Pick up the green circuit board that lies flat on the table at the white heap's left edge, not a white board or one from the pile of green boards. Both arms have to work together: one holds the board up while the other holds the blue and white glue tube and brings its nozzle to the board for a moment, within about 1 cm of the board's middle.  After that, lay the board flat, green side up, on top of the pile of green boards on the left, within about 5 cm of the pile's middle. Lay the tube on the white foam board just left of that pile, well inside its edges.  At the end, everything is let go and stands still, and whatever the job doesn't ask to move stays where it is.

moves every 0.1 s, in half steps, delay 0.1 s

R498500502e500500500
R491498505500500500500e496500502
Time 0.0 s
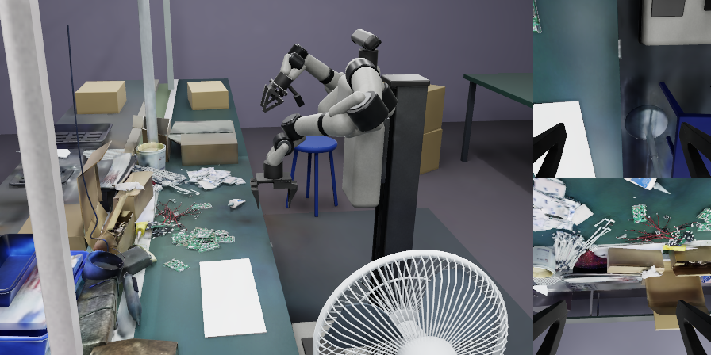C520 R493622765441580492508496400089e576621813 L501672658501600501600499509089e559585608

R483496508496502502500e492500501
R473494513494504503500e488502503
R464494518494504503500e484502502
R458492522491504505500e479502504
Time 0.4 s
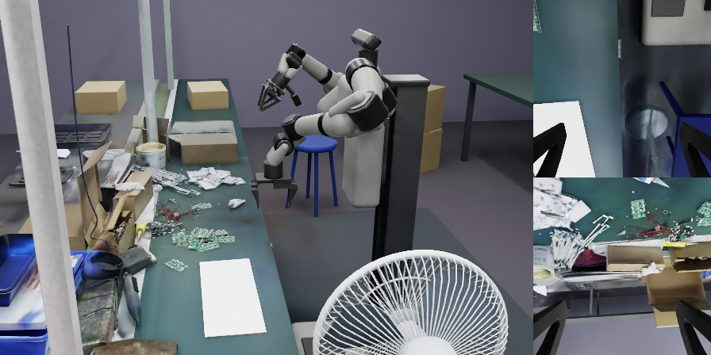C520 R491621766440580490508494400089e575621813 L501672658501600501600499509089e559585608

R451490525489506505500e476502504
R445490527489506505500e472502503
R439490530489506505500e470500503
R437492530487506507500e468498503
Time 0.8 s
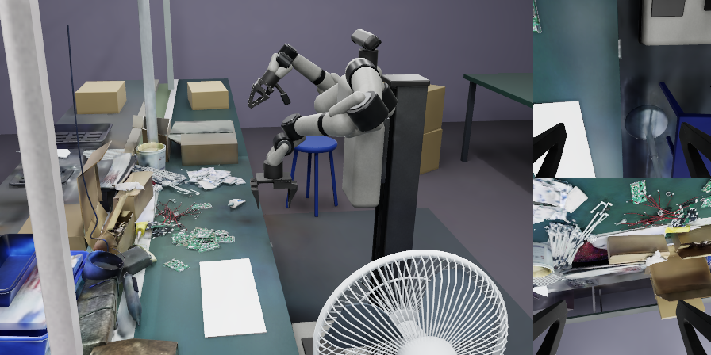C520 R479620771438577485504485401089e569621814 L501672658501600501600499509089e559585608

R434496532487506505500e466498503
R432498531488504503500e462496502
R431500529490504503500e460494502
R431504527492504503500e460492500
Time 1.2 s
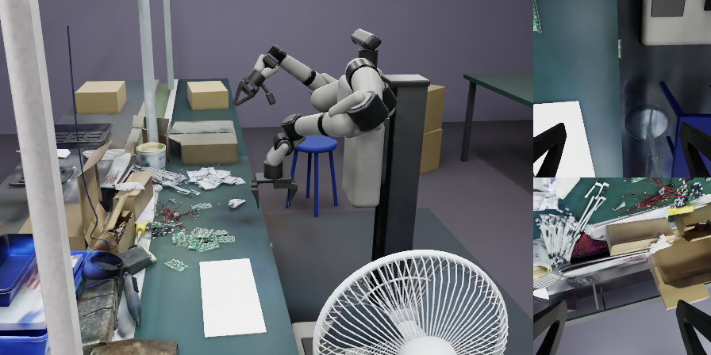C520 R466621777436574480501475403089e562621814 L501672658501600501600499509089e559585608

R431510521494502503500e458490500
R434514519494500501500e458488498
R436518514496498500500e456484498
R438522512498498498500e456482496
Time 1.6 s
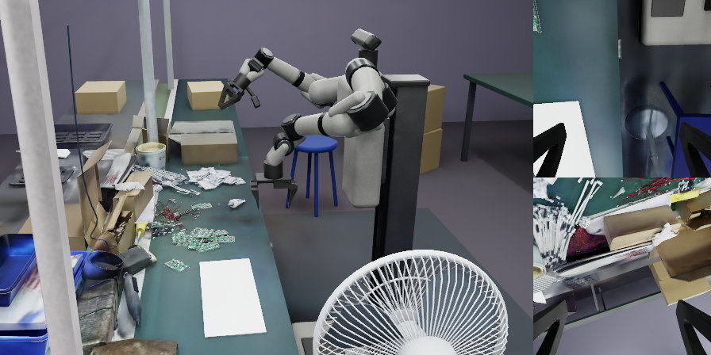C520 R454624780436573476501469405089e555620814 L501672658501600501600499509089e559585608

R443524504500496498500e456478496
R449528503502494496500e458476494
R456532500505492494500e459474492
R462534496509492495500e463472492
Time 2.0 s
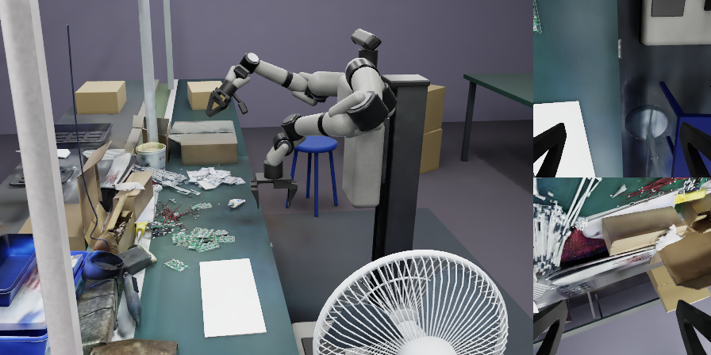C520 R441633780440575472503468405089e545615813 L501672658501600501600499509089e559585608

R469534493511490495500e465472490
R475536493511490493500e467470491
R480536496513490491500e469468489
R486532497515488493500e473468489
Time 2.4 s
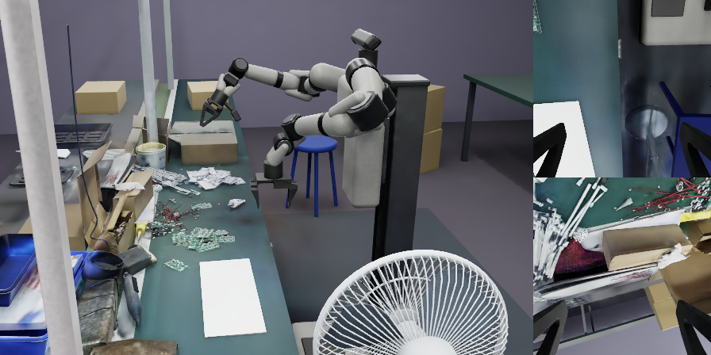C520 R436642778447580473509474404089e538610811 L501672658501600501600499509089e559585608

R492530501517488494500e477468490
R498532504517488492500e479468490
R501530506517488492500e481470488
R503524508519488494500e485472490
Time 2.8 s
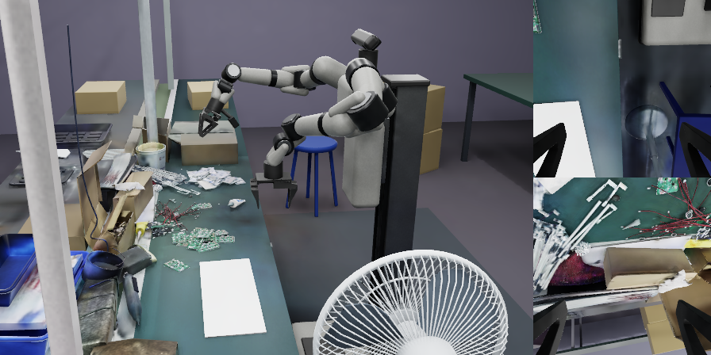C520 R435651776455586477517483403089e533604809 L501672658501600501600499509089e559585608

R505520513519490494500e487474491
R507518515517492494500e489476491
R508516517515492493500e491478493
R509514515513492493500e493480493
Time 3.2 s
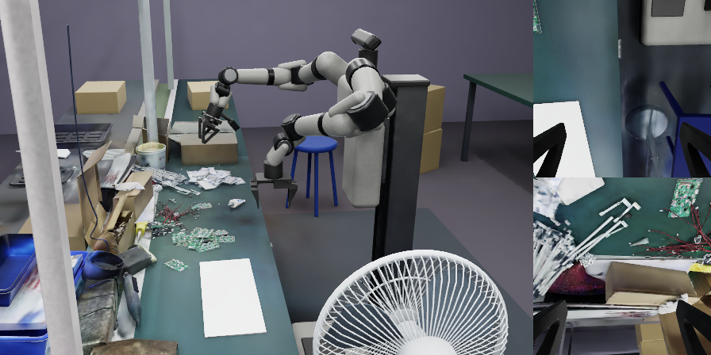C520 R436656777460590483524493403089e531599807 L501672658501600501600499509089e559585608

R507510515511494495500e494484495
R507508513508496497500e498488498
R505504513506498499500e500494500
R503504512e500498500
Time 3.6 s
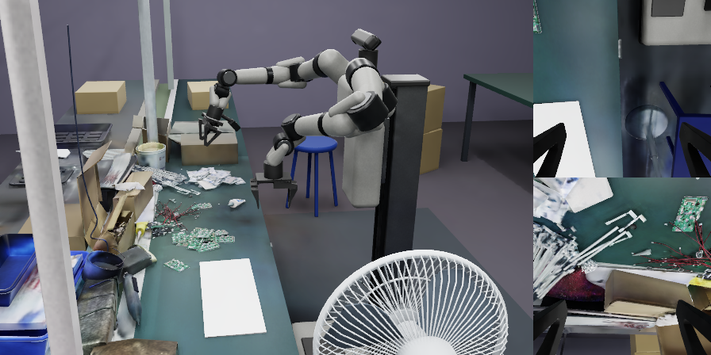C520 R438657778463592487528497404089e530597806 L501672658501600501600499509089e559585608

R501504510
R503504510
R503504510
R503504508
R501504506
R501502506
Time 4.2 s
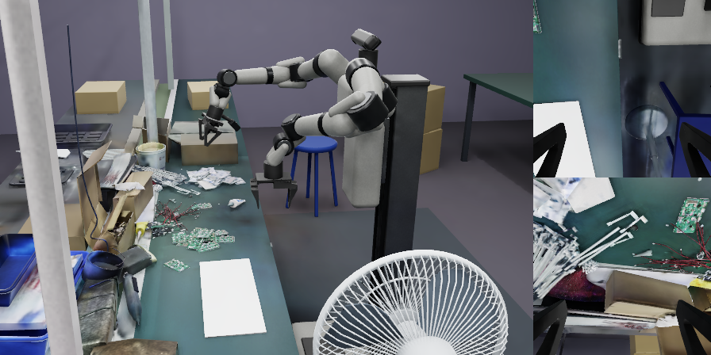C520 R438658779463592487529498404089e530597806 L501672658501600501600499509089e559585608

R502502504
hold
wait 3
L494504516500502500500
L489508529498504500500
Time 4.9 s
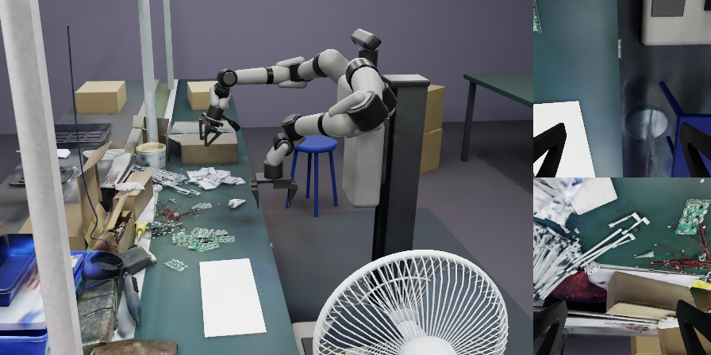C520 R438658779463592488528499404089e530596806 L501672659501600501600499509089e557586608

L476514562498508502500
L473522586496512500500
L467522607496516500500e395538560
L462520613496516502500e396532572
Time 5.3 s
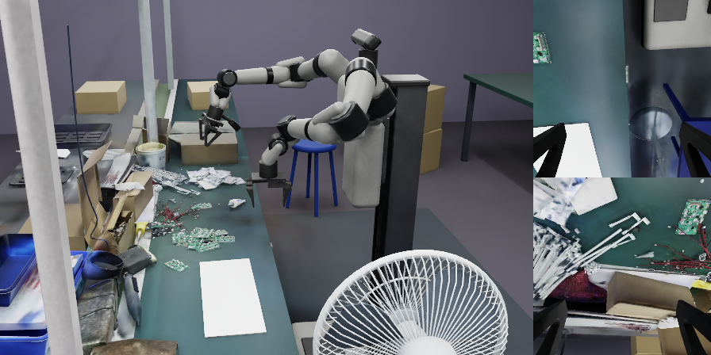C520 R438658779463592488528499404089e530596806 L497677671502600499600498504089e545594613

L456516612497516506500
L460520613498516504500
L465522607496516502500
L465520609496516502500
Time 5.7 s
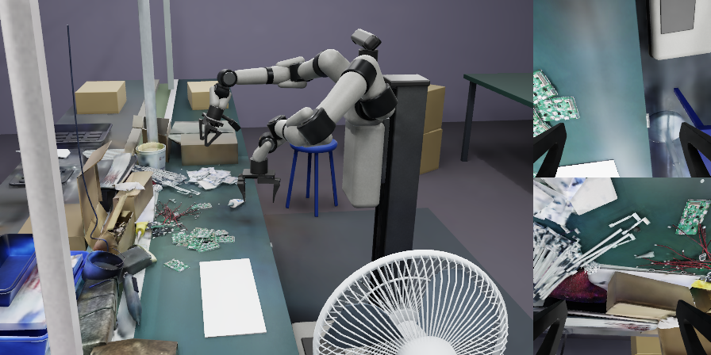C520 R438658779463592488528499404089e530596806 L489681692500600496600500494089e527601629

L465520611496516502500
L465520609494516501500
L465520611494516501500
L466520613496516502500
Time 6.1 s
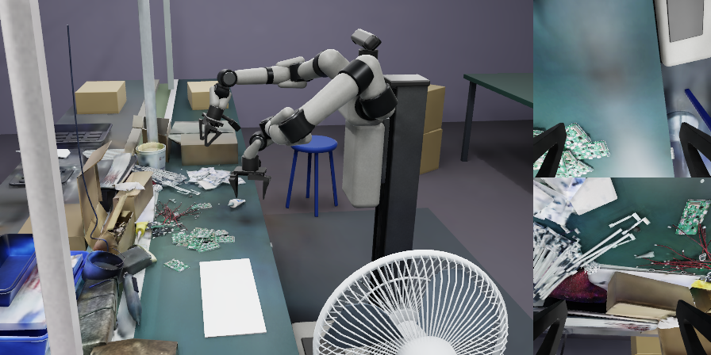C520 R438658779463592488528499404089e530596806 L482686710499600492599500486089e517605646

L468520613498516502500
L471522612496516502500
L475524608496516500500
L477522608498516500500
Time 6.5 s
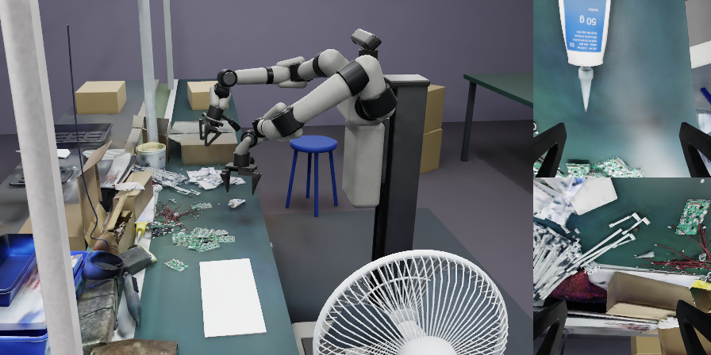C520 R438658779463592488528499404089e530596806 L472690733496599488597501476089e512608671

L486514581498512500500
L496510558498508498500
L501506528
L503504508
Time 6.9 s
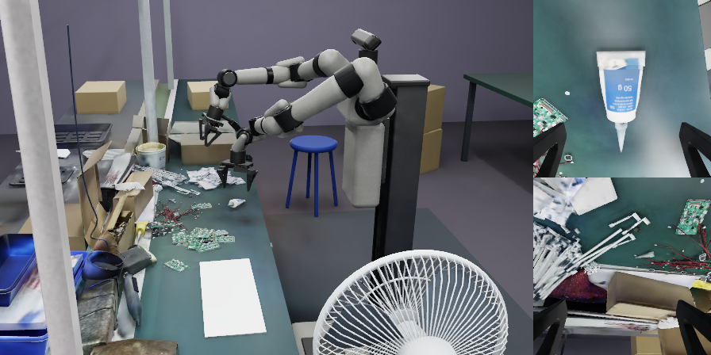C520 R438658779463592488528499404089e530596806 L469693748495599487595501469089e514609687

hold
hold
hold
hold
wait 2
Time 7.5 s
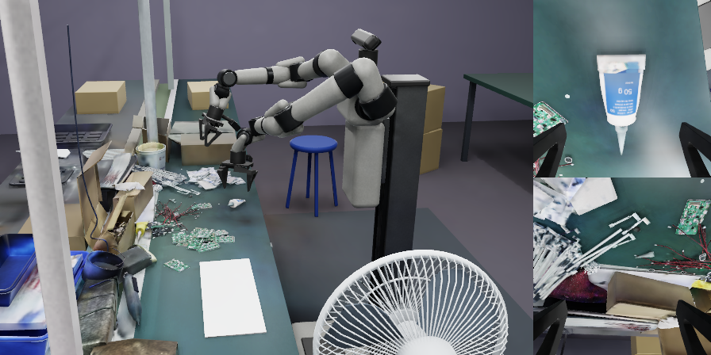C520 R438658779463592488528499404089e530596806 L469693748495599487595500469089e514610688

hold
L498512498500502500493
L496522496500502500493
L495536491500500500484
L495538493502500502488
L498530498502500502495
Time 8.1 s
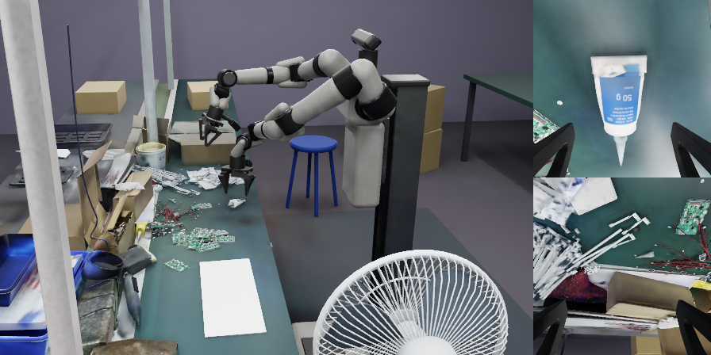C520 R438658779463592488528499404089e530596806 L469698747496599487595499468073e515612689

L498522498500500502494
L496520500500500502494
L496518502
L496514502
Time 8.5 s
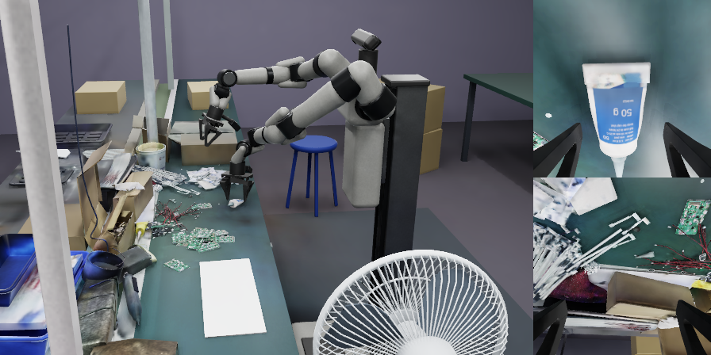C520 R438658779463592488528499404089e530596806 L469704746496599486595500468064e516615689

L496510502
L496508502
L496508502
L496508502
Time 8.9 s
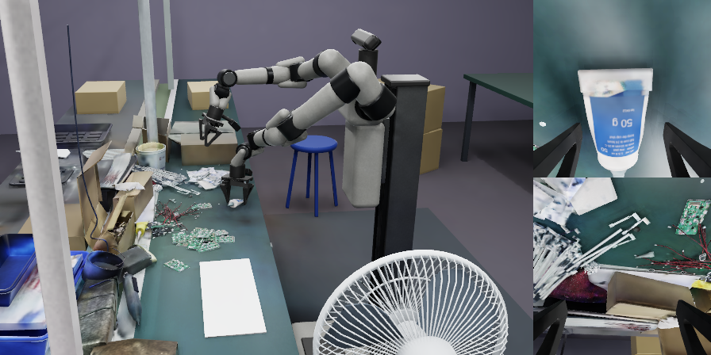C520 R438658779463592488528499404089e530596806 L469706745496599486595499468064e516616690

L496510502
L496506504
L498500504502500502462e502510496
L498498504502500502462e501508494
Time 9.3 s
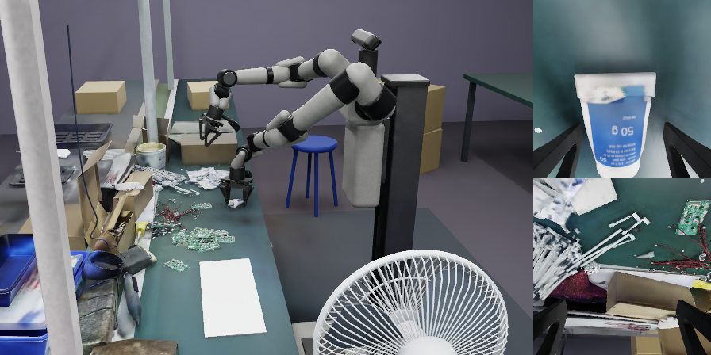C520 R438658779463592488528499404089e530596806 L468708745495599486595500468057e517617690

L500500502502498500476
L498500496500498498492
L498500496500498498492
L498500498500498500492
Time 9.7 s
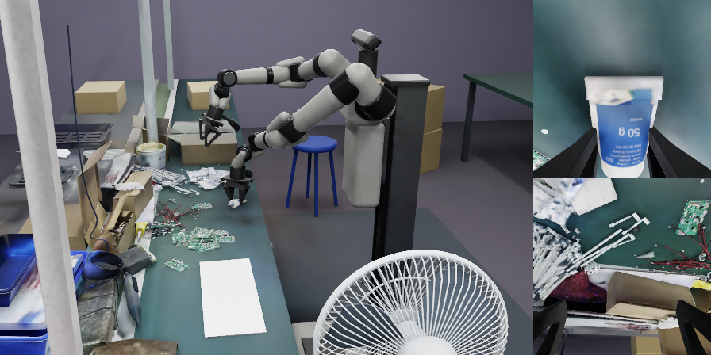C520 R438658779463592488528499404089e530596806 L468707746494599487594501467035e517618690

hold
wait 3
L500492500
L500482500
L499464492502498498490
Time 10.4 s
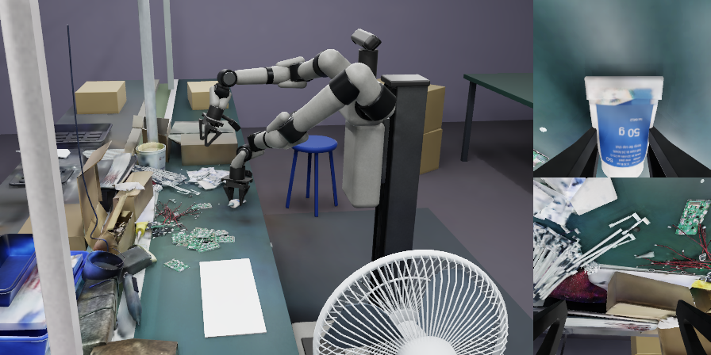C520 R438658779463592488528499404089e530596806 L468707746495599487595501468035e517618690

L495448485504496496490
L488448463511488493490
L486456442515482489490
L482466422515476487490
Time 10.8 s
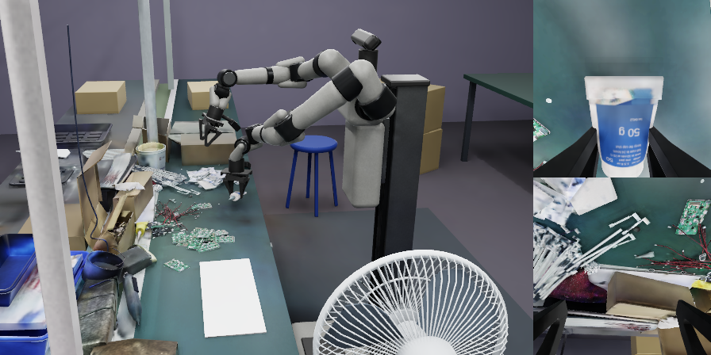C520 R438658779463592488528499404089e530596806 L469698743501600494596498474035e514615680

L482468418518474486490
R500502498 L486466422520476484490
R501506494 L486466424520476486490
R500524476 L483466428520476486490
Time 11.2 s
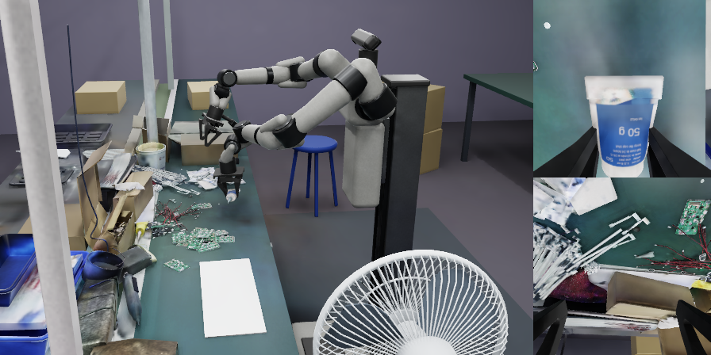C520 R438658780463592488528499404089e530597805 L466692727512599509599489491035e513614662

R502542456500502500500 L483466432520478484490
R505566430 L476468443520478484490
R506576420 L466468454522478484490
R506578418498500498500 L459468466522478484490
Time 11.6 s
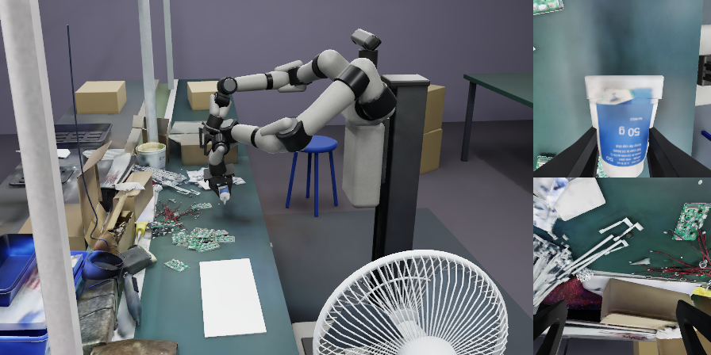C520 R438667772463592490526501404089e528601804 L460684714519595526598479507035e515612650

R506576418 L457470469522478482490
R504574418496502500500 L455470469522478482490
R504576420 L452468473522478484490
R506576424 L456466481522480486490
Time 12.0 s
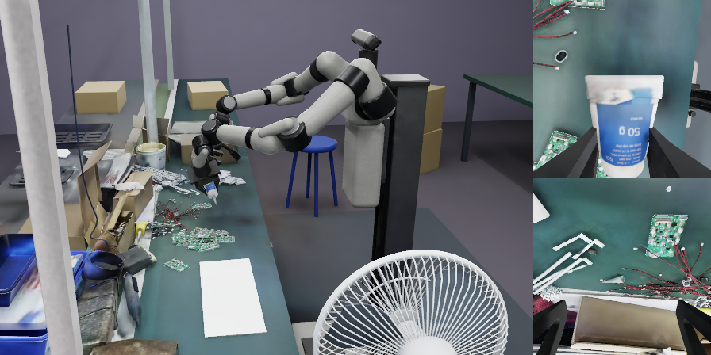C520 R438681757463592490526500403089e525611799 L450678705523587543592465520035e515611648

R505574428 L457464486522482486490
R502552446500502500500 L471472491515488489490
R502536462 L478478498509494495490
R498516484 L487482507
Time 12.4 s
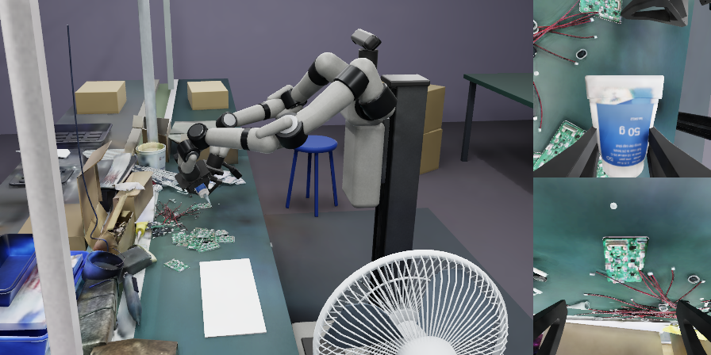C520 R440693745464593489525499403089e522620794 L443675700525579557584453528035e513610651

R498506498 L493486509e495482506
R500504502 L497492506e498486502
R498504502 L497490506
L497492508
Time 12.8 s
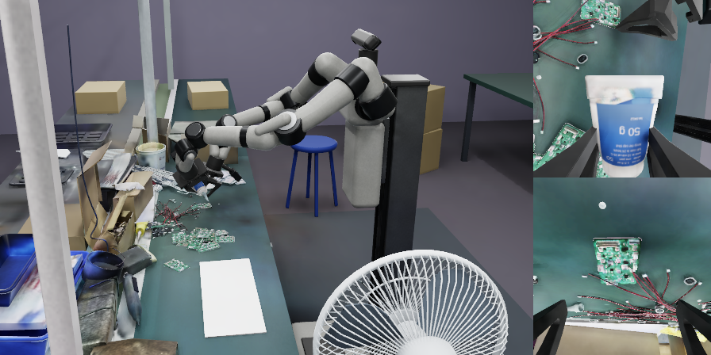C520 R439695743463592489525499403089e522621793 L442674701525577559583452527035e512608653

R500504502 L497494506
L498496504
L500496504
L500498504
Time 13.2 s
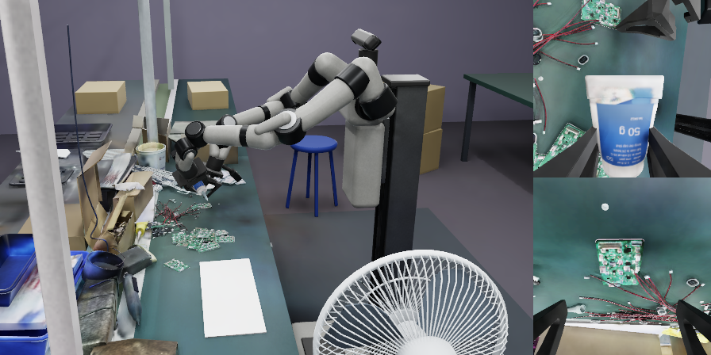C520 R439695743463592490524499403089e522621793 L442673701525577558584453527035e512608653

hold
hold
hold
hold
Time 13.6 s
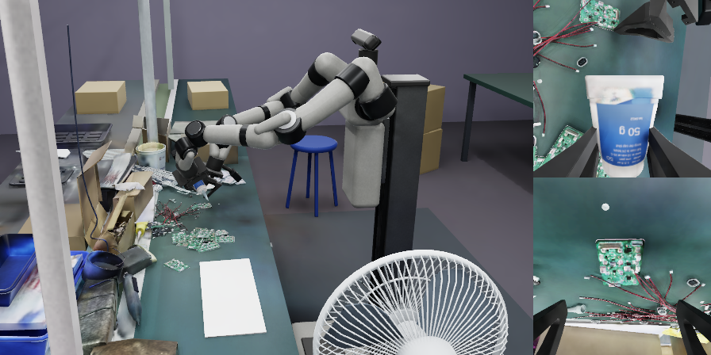C520 R439695744463592490524499403089e522621792 L442673702525577558584453526035e512608653

hold
R498508500500500500494
R496516498500500500494
R494530497498498500484
R492536495498498498487
R498526496498500498495
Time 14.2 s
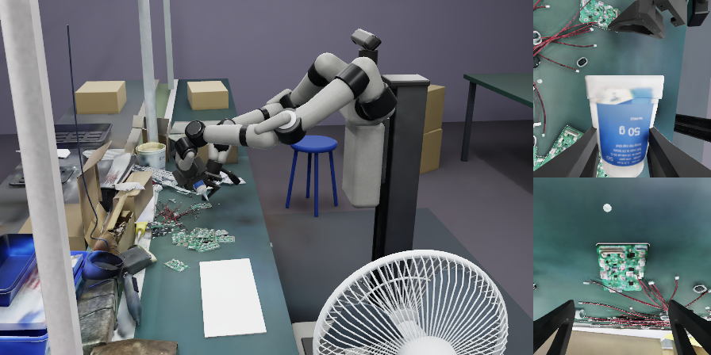C520 R438699744463592490525500403073e521623791 L442673702525577558584453526035e512608653

R499520492498498500495
R497520494498498500494
R498520496
R500518498
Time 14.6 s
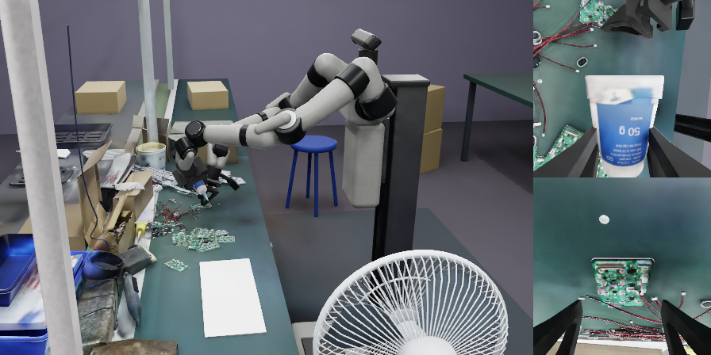C520 R437704743463592490525500403064e520625788 L442673702525577558584453526035e512608653

R498514498
R500512498
R500512498
R500508498
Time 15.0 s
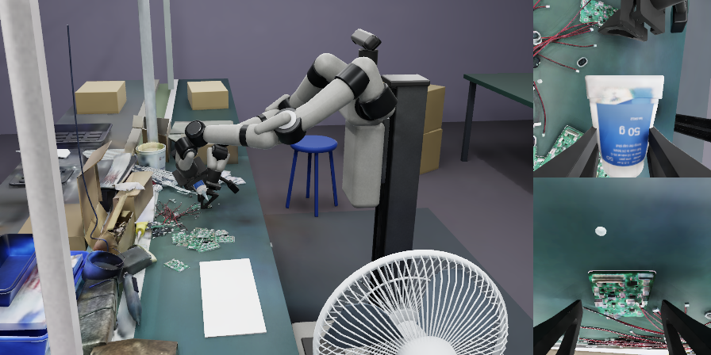C520 R437706743463592490525499403064e520627787 L442673702525577558584453526035e512608653

R500508498
R500510498
R500510500
R502510500500500500468
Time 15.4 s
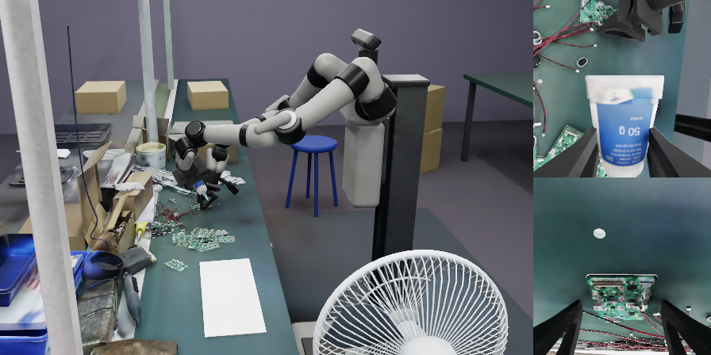C520 R436707743463592490526499403064e520627786 L442673702525577558584453526035e512608653

R504510500500500498468
R500500500500500500500
R500500500500500500507
R502502500500500500507
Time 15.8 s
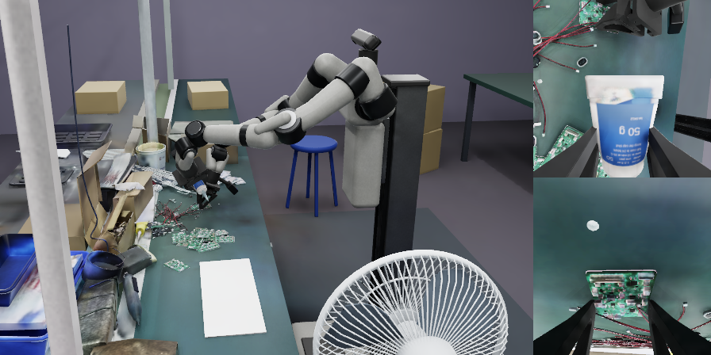C520 R436707742462592489526499403043e520627786 L442673702525577558584453526035e512608653

R502502498500500500506
hold
hold
hold
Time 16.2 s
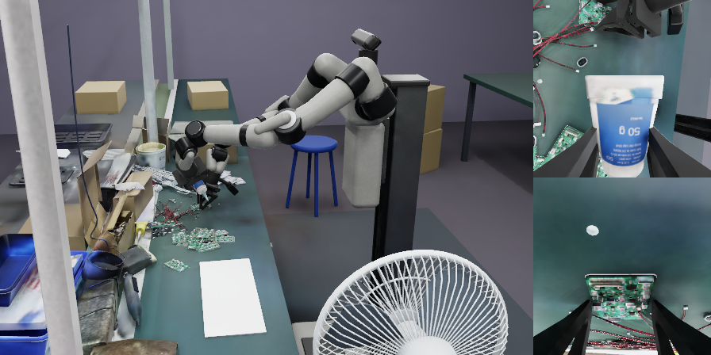C520 R436707742462592489526499403049e520627786 L442673702525577558584453526035e512608653

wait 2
R500502498
R500504500
R500506500
R502506502
R500508502
R502506500498500498483
